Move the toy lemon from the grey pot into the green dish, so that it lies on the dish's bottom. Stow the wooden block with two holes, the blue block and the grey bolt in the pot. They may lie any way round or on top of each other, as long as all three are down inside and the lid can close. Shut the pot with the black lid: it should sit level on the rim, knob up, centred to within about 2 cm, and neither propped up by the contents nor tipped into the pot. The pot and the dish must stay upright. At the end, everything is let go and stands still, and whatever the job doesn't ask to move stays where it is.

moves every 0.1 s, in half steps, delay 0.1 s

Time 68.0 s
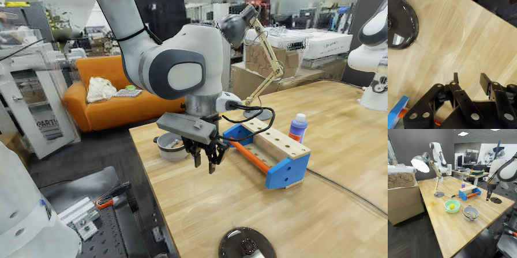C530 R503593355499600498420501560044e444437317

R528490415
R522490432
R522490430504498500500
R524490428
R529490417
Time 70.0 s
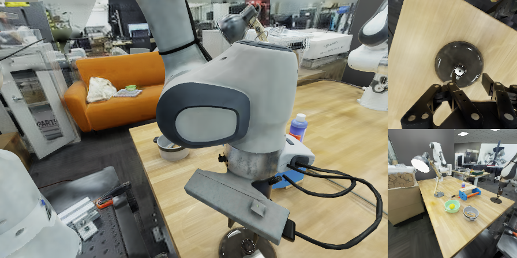C530 R520598312500600498421501562050e454439309

R511526493
R512524495
R510524495
R510516497
R508512499
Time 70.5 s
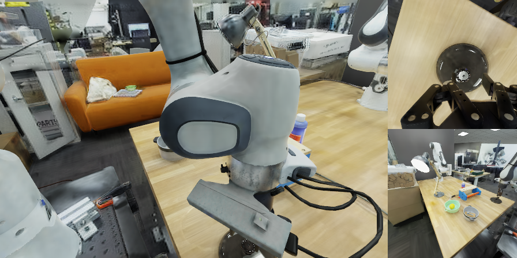C530 R521602310500600498421501562050e458442310

R508506501
R506504501
R506502501
R506502501
R504502500
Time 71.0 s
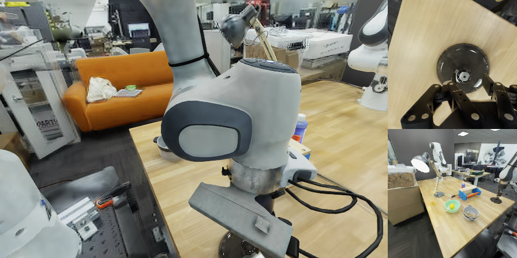C530 R521603310500600499421501562050e460442310

hold
hold
hold
hold
hold
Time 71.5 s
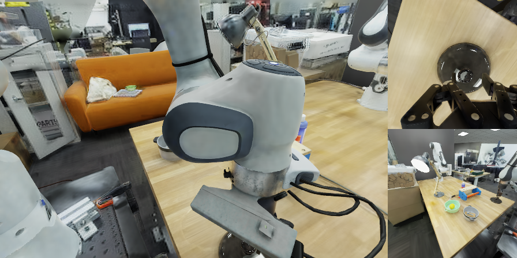C530 R522603310500600500420500560050e460443309

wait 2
R506508499
R514518499
R512526499
R508532499
R502528498
R498522498
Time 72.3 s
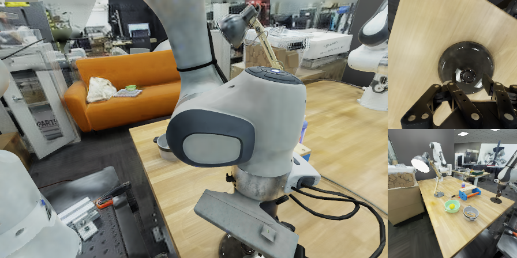C530 R523606310500600500420500560050e463444310

R498512498
R500504500
hold
hold
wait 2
R500500500500500500460
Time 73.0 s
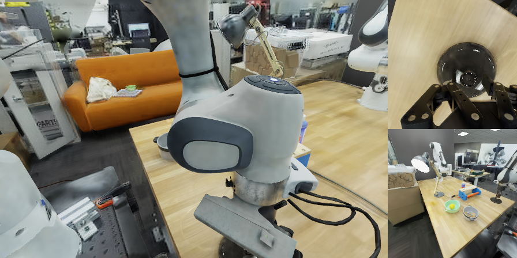C530 R523608310500600500420500560050e465446310

R500500500500500500460
R500500500500500500460
R500500500500500500462
R500500500500500500469
R500500500500500500469
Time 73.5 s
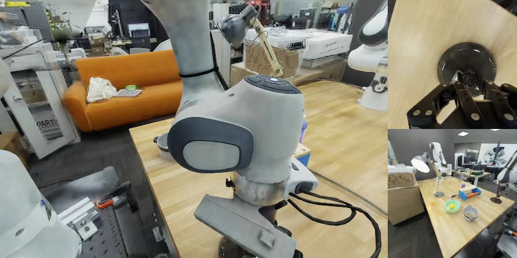C530 R523608310500600500420500560030e465446310

R500500500500500500469
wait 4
R492470499
R484440499
R472430525
R455426552
R441432578
R444450567
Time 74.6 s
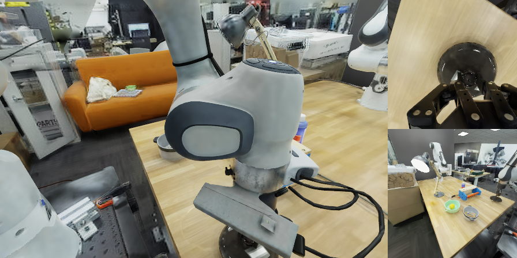C530 R522602313501600500419501559030e460442310

R442460568
R442470566498504504490
R440472572498506504490
R449476559498506502490
R447476563
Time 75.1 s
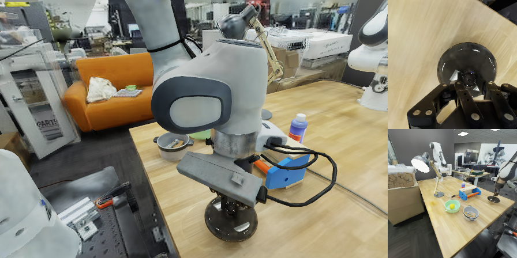C530 R515598327501600500419500559030e452439312

R444476569
R441476580
R448478565
R446476567
R446476567
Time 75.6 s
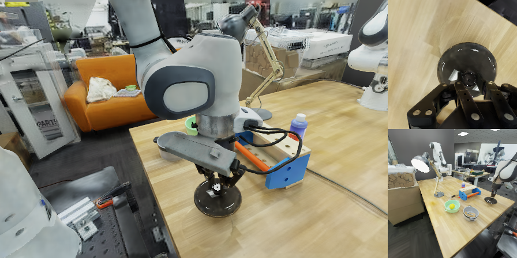C530 R509596340501600500419500559030e447438315

R443476575
R449478561
R447478563
R450478565
R447476575
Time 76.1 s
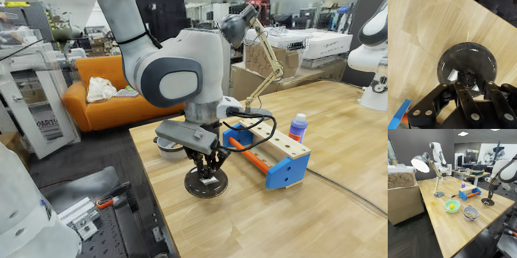C530 R502594354501600501419500559030e444437317

R455478562
R456478564
R456478566
R453478577
R459480562
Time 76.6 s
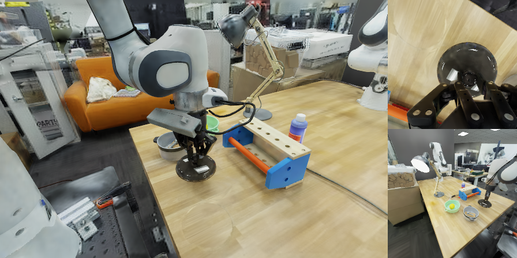C530 R495592367500600501419500559030e441437320

R460482564
R458482566496504502490
R455484574494504503490
R461488560494504501490
R463490558494504501490
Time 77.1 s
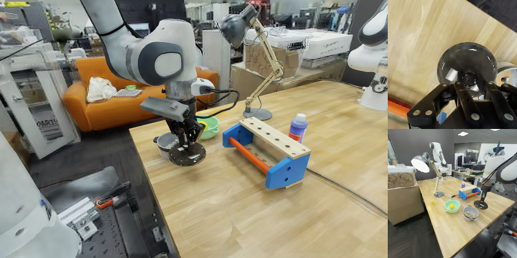C530 R488590381500600502419499559030e439437322

R466494551494504501490
R470496549494504501490
R472498545494504501490
R477500536492504501490
R480500528492504501490
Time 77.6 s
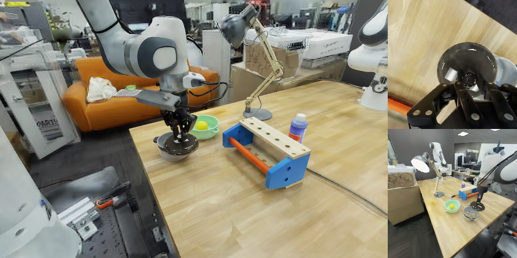C530 R483588391500600503419498559030e438437325

R484500522492506501490
R486500517494506501490
R485500515494504501490
R485500515494504501490
R483500516492504501490
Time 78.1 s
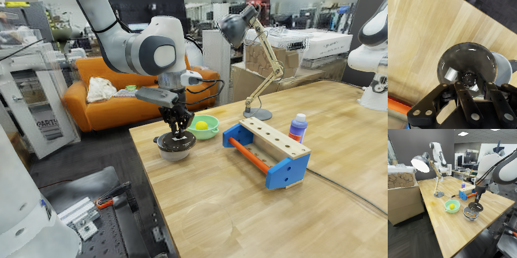C530 R481588396500600503419498559030e438438326

R485500513492504501490
R489500507494504499490
R490500503494504499490
R492502497494504499490
R494502497494504499490
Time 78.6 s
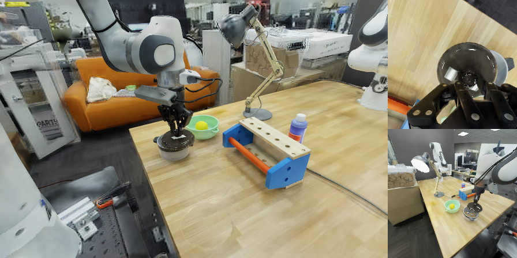C530 R480587398499600502419498559030e438438327

R494502497494504499490
R494502497494504499490
R494500497494504501490
hold
hold
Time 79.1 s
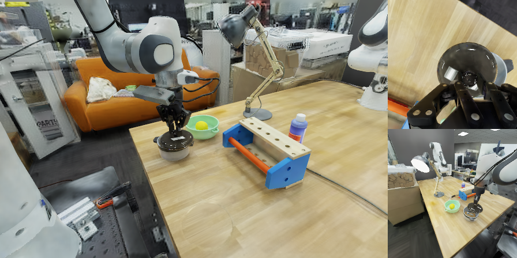C530 R478588398500600500420499560030e438438328

R506500497
R504500498
hold
hold
hold
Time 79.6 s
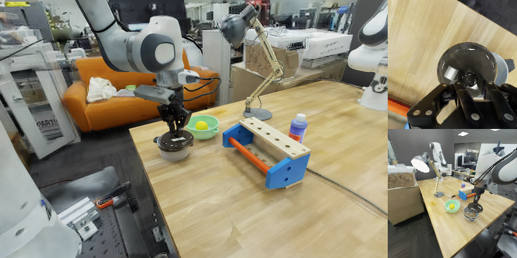C530 R479587397500600499420500560030e438439328

hold
R490502519
R483504534
R480504540
R480510540
R483512536
R487514529
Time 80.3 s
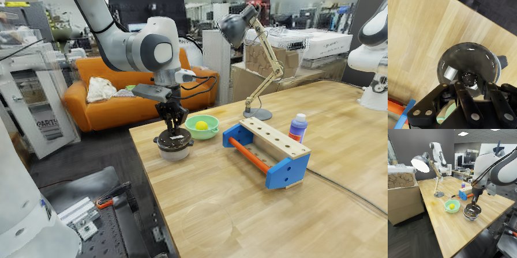C530 R476588402500600500420500560030e438439330

R488512525
R490510521
R491510517
R493514513
R493516513
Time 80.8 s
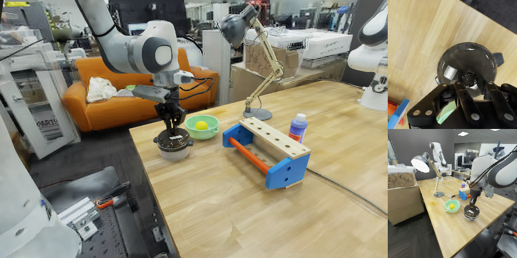C530 R475590406500600499420500560030e439441333

R493516511
R495512511
R495508511
R497504510
R497502508
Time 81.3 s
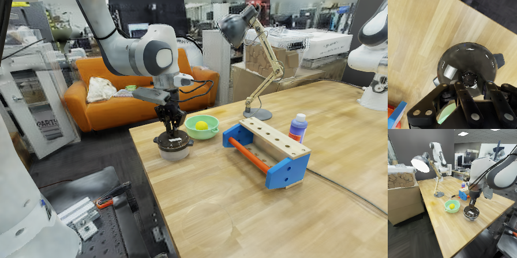C530 R474592406499600498420501560030e440442335

R497500508
R497500508
R499500508
R498500504
hold
hold
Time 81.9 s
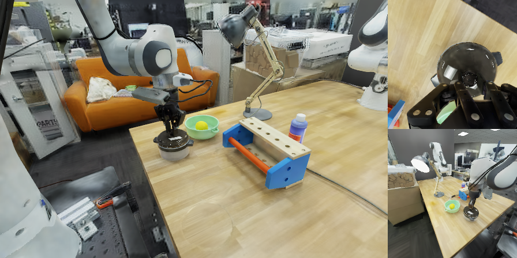C530 R474592408500600499420500560030e440442335

R502502496
R502502496
R502500496
hold
hold
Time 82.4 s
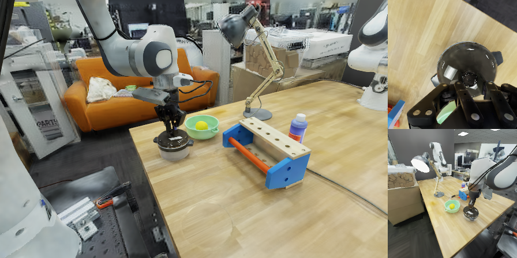C530 R474592408499600500420500560030e440442336

hold
hold
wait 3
R500498498500500500522
R500498498500500500522
R500498500500500500522
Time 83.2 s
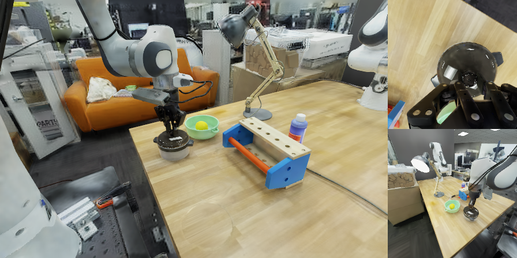C530 R474592408499600499420500560033e440442336

R500498500500500500515
R500498500500500500506
hold
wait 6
R497472492
R495446486
